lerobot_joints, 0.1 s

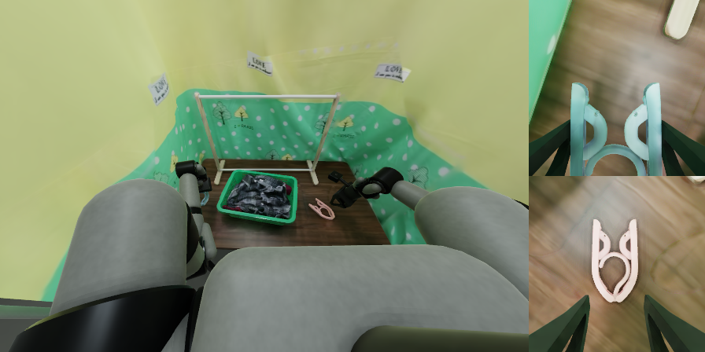R joints 5 67 -6 -129 32 61 -25, 442 -267 119, 28 24 -93, 63 -78 -1, 46. L joints -2 9 19 -103 5 81 1, 526 370 100, 36 19 -91, 31 -95 -8, 69. Torso joints 697. Base. Camera 63 58 677, 69 -1 -72, -1 -100 0
{"right_j1.pos": 4.8, "right_j2.pos": 66.7, "right_j3.pos": -6.4, "right_j4.pos": -129.1, "right_j5.pos": 32.0, "right_j6.pos": 60.5, "right_j7.pos": -24.6, "right_grip.pos": 51, "left_j1.pos": -2.5, "left_j2.pos": 8.7, "left_j3.pos": 18.9, "left_j4.pos": -102.5, "left_j5.pos": 5.2, "left_j6.pos": 81.5, "left_j7.pos": 1.0, "left_grip.pos": 77, "t1.pos": 697.1, "forward.pos": 0.0, "left.pos": 0.0, "turn_left.pos": 0.0}

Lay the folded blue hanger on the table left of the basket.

{"right_j1.pos": 4.8, "right_j2.pos": 66.7, "right_j3.pos": -6.4, "right_j4.pos": -129.1, "right_j5.pos": 32.0, "right_j6.pos": 60.5, "right_j7.pos": -24.6, "right_grip.pos": 50, "left_j1.pos": -2.6, "left_j2.pos": 9.4, "left_j3.pos": 18.1, "left_j4.pos": -101.7, "left_j5.pos": 5.4, "left_j6.pos": 80.7, "left_j7.pos": 0.3, "left_grip.pos": 73, "t1.pos": 697.1, "forward.pos": 0.0, "left.pos": 0.0, "turn_left.pos": 0.0}
